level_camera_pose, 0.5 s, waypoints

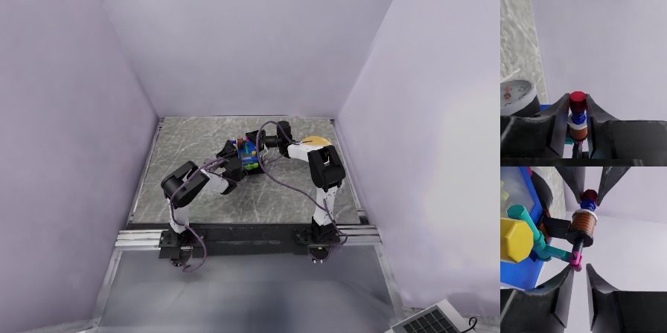R 2 747 639, -99 14 5, -15 -99 -4, 18. L -97 750 593, -48 -1 88, 3 -100 1, 22. Camera 937, 1 85 53, 100 -2 0
R500687410401514505485401496018 L476687398452499588503400501022

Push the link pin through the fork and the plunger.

R501688410401515505485401498000 L482687398462498592504400500000
